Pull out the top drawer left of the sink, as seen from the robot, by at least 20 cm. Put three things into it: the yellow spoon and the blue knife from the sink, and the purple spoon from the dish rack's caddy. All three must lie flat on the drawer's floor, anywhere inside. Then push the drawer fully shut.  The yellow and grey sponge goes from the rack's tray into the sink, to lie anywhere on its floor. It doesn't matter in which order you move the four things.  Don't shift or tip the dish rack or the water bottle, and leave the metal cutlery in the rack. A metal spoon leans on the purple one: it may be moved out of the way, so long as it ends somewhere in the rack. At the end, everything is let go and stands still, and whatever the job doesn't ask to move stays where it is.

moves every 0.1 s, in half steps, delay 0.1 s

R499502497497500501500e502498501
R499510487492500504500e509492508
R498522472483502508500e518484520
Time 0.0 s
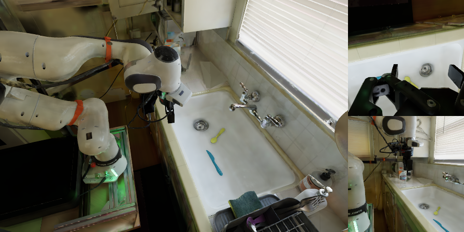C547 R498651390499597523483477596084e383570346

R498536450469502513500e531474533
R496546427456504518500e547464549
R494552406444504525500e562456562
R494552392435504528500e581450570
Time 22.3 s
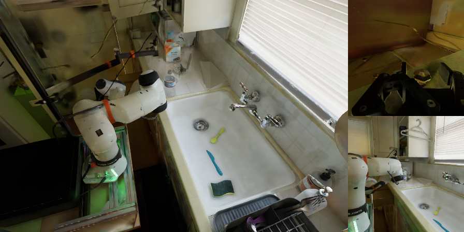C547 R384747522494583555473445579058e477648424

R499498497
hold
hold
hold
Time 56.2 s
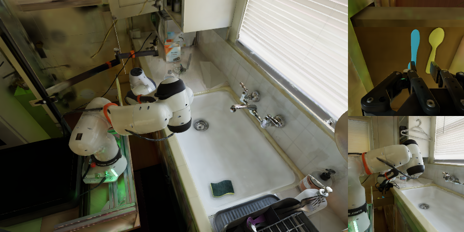C547 R440725487488595530405498469028e505623373

R573382339483492486500
R585400340483492486500
R594414344482492488500
R608432349483492489500
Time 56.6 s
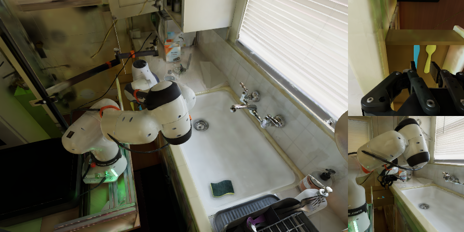C547 R452705470490596527405499468028e501608348

R618444355485492490500
R621454358486494493500
R619456361487494494500e407516345
R614458362489492495500e405528355
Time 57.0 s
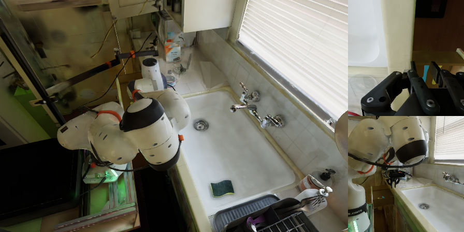C547 R473696452495597523405503468028e489604323

R605458364491492496500
R598460361492492494500
R593460357491492492500
R587464351491492489500
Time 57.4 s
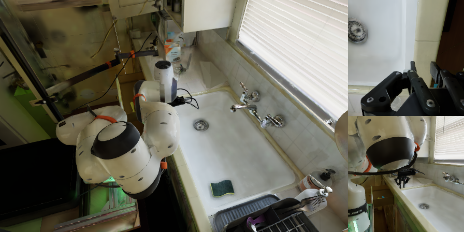C547 R494691433501598519405507468028e475606304

R583468346489492488500e381544409
R578470343489492485500e377546418
R576470343490492483500
R574466342489494480495
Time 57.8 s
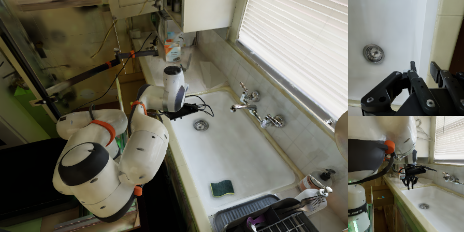C547 R510686412509598515406514468028e458610292

R571464340487496479495
R562458334486498478500
R556454333484498477500
R548448330484500477500
